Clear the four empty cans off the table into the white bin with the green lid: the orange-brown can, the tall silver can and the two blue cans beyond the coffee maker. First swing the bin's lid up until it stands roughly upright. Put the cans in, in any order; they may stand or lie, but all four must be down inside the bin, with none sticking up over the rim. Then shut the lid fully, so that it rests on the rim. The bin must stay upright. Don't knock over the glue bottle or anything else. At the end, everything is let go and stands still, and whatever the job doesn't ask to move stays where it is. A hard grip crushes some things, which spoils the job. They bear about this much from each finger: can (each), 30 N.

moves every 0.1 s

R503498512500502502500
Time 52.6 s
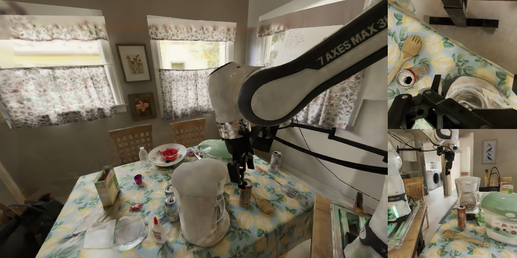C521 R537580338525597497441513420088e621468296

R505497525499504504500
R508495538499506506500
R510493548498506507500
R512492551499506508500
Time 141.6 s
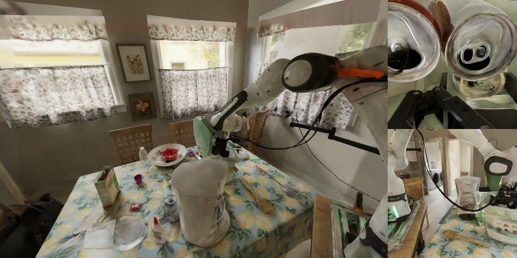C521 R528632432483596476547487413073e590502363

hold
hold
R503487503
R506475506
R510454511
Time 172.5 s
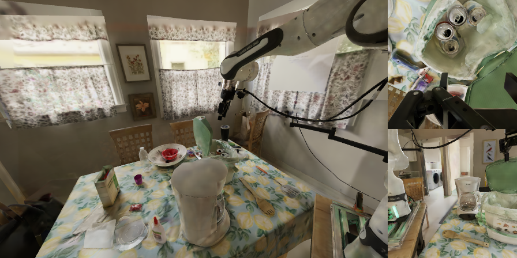C521 R534559445480598505450494414073e604477337

R474466501496527493500
R468471501496527493500
R463477501496527493500
R459482503496527493500
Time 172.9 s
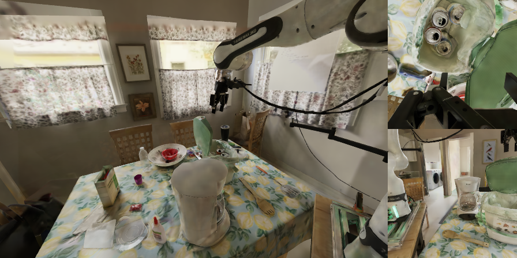C521 R527548439485599503429491430073e601477337

R456489505496527493500
R457495507496526494500
R466500512498520495500
R470504513499517495500
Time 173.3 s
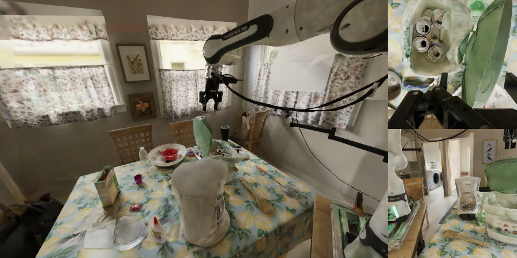C521 R516545435489599499415490448073e596480340

R474507514499515495500
R475508513500514495500
R477508513500512495500
R481507513501509495500
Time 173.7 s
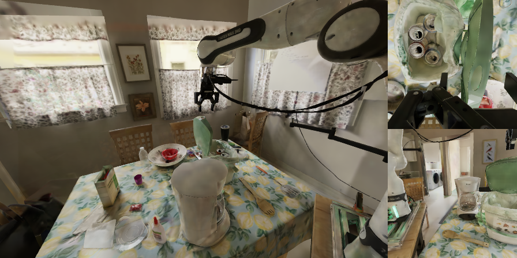C521 R511545434491600497409491459073e592483343

R484508514502507496500
R486509514502507496500
R487511513502507496500
R486512512502506496500
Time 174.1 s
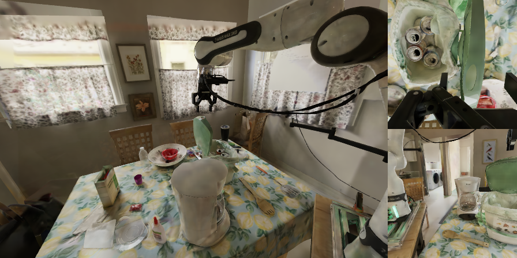C521 R508546434492600496407491464073e590485345

R486512512502506496500
R488511512503505497500
R491509513503504497500
R493507514503503497500
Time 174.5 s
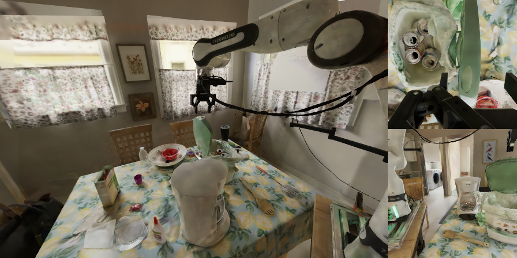C521 R507547433492600495406491467073e589487346

R494506514503502497500
R494506514503502497500
R494507513503502497500
R494507511503502497500
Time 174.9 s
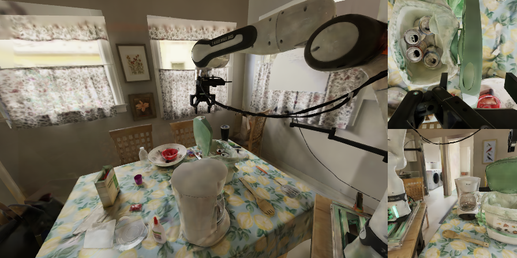C521 R506548435494600497406493468073e588488346

R495504508
R496500505
R499497503
R501496501
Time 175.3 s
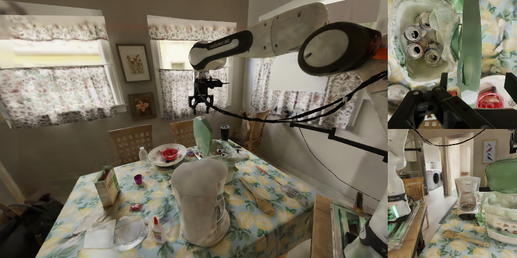C521 R505549437495600498405495469073e586490348

R502497499
R502499498
R502501498
R501501498
R501501498
R501501498
R501501498
R501501498
R501501498
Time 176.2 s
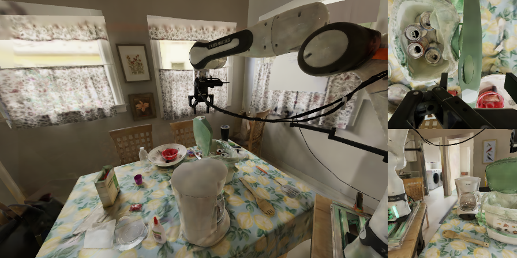C521 R505549437496600498405495469073e586490348

R501500498
hold
hold
hold
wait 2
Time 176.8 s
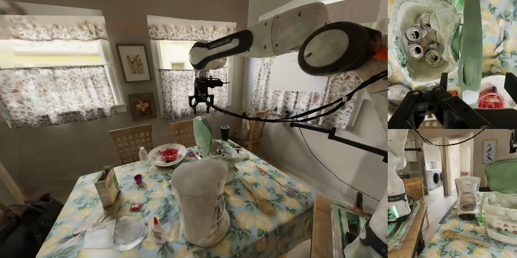C521 R505549437496600498405495469073e586490348

hold
hold
hold
hold
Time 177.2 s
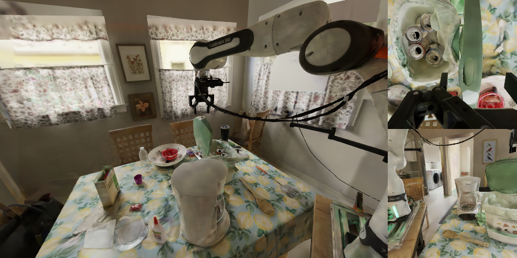C521 R505549437496600498405496469073e586489347

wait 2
R498512501
R497524501
R499534501500499502500
R501540502500499503500
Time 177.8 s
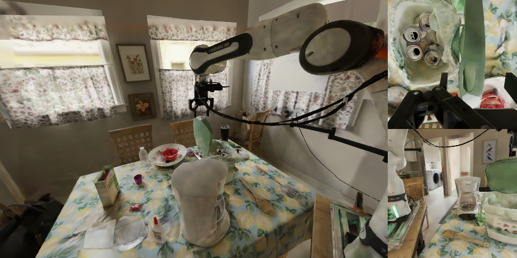C521 R505555437496600498405495469073e586489347

R514532505498499506500
R526522508497499509500
R537511510496499513500
R544506512495499516500
